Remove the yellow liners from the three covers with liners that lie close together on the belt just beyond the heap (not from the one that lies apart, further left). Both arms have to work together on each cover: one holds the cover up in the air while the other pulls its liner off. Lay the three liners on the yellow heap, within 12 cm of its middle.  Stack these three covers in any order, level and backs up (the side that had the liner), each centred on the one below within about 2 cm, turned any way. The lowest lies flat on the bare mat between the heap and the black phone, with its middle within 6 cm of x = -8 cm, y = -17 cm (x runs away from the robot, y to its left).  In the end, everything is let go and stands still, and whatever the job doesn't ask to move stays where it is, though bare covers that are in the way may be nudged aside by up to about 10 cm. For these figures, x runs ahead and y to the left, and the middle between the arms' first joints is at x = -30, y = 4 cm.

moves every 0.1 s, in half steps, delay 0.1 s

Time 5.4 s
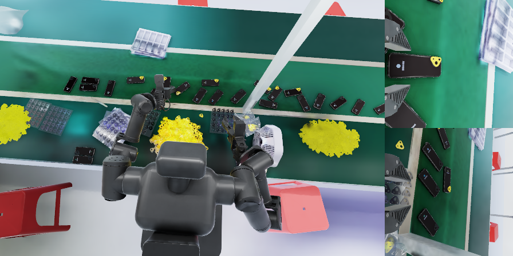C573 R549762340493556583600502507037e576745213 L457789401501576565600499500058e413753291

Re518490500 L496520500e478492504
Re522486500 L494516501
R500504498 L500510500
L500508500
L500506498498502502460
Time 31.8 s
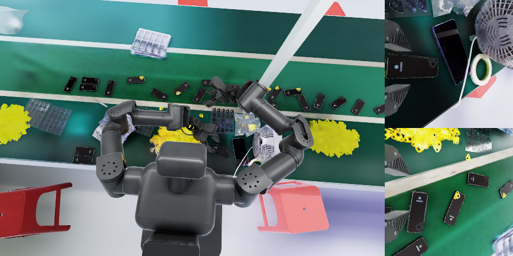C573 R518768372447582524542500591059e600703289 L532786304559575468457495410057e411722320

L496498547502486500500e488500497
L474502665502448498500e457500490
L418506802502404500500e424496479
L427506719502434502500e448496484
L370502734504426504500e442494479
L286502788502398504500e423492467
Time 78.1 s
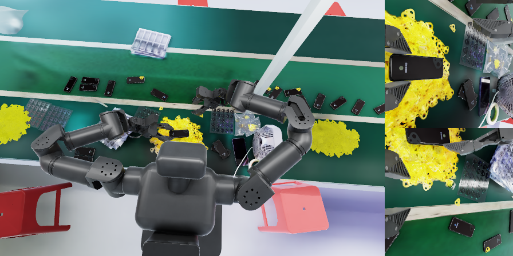C573 R499766355443582505508500600049e594676298 L472778321571570500506494400046e358702282

L619524488498520498490e575552600
L622522477500520500490e586552593
L626516469500520500490e596548584
L627508459500520498490e603544573
L619504458502518500490e602538561
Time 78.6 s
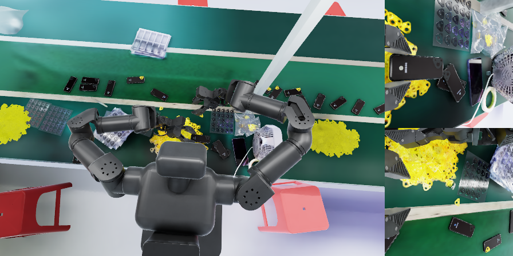C573 R499766355443582505508500600049e594676298 L504784316570570488488494401046e379715306

L608500450502516500490e599530550
L596494451502514498490e590524536
L577496457500512498490e575518526
L555496467500510500490e558512517
L530498481e535508509
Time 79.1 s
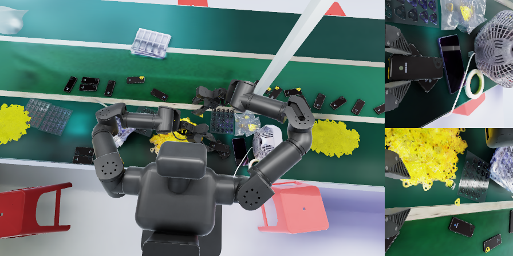C573 R499766355443582505508500600049e594676298 L529783305569570480475496403046e401721317

L513498491e512504503
hold
hold
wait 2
L500512500
L500524500
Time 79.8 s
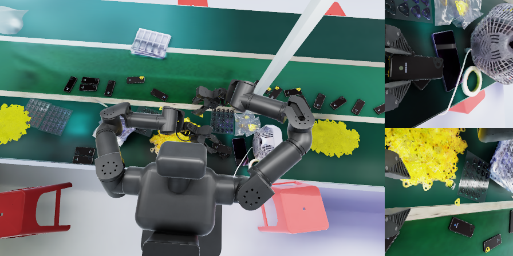C573 R499766355443582505508500600049e594676298 L532783303568570479474496403046e405722318

L498528496
L498520496
L500510496
L500506498
L500504498500500500514
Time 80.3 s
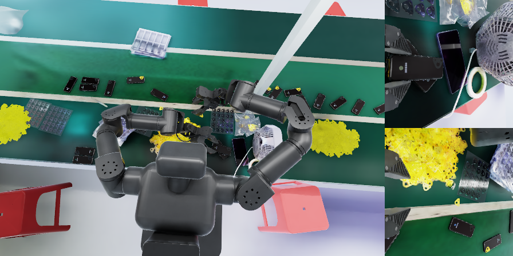C573 R499766355443582505508500600049e594676298 L531787303568570479474496403046e405724317

L500504498500500500512
L500490498500500500510
L500478498
L500480500
L500478502
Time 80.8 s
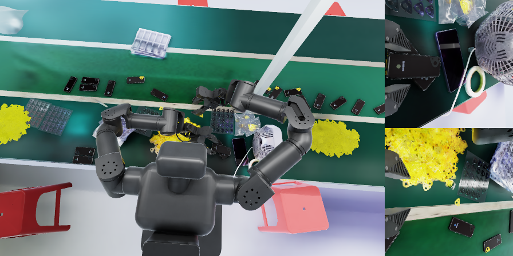C573 R499766355443582505508500600049e594676298 L531786303568570479474496403057e405723317

L498474500
L502466504
L500468504
L500472502
L500484502
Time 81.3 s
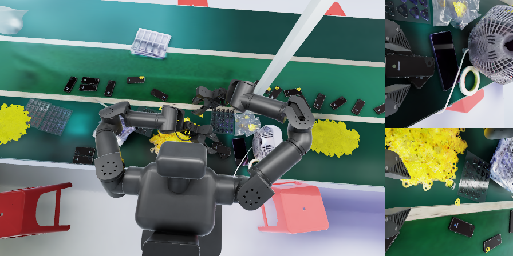C573 R499766355443582505508500600049e594676298 L531779303568570479474496403057e405721319

L500494502
hold
hold
hold
hold
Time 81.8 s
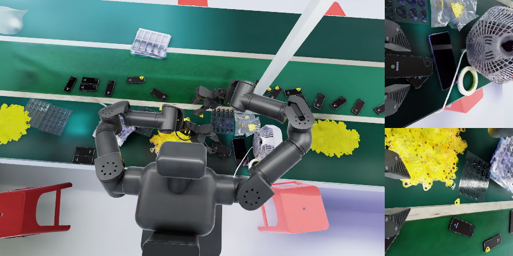C573 R499766355443582505508500600049e594676298 L531778303568570479474496403057e405720319

hold
hold
hold
hold
hold
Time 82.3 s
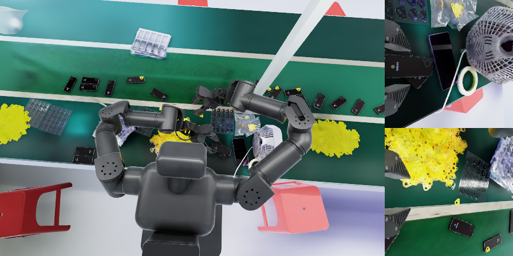C573 R499766355443582505508500600049e594676298 L531778303568570479474496403057e404720319

hold
hold
hold
hold
hold
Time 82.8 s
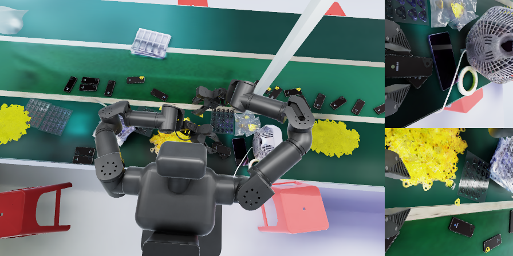C573 R499766355443582505508500600049e594676298 L531778303568570479474496403057e404720319

done
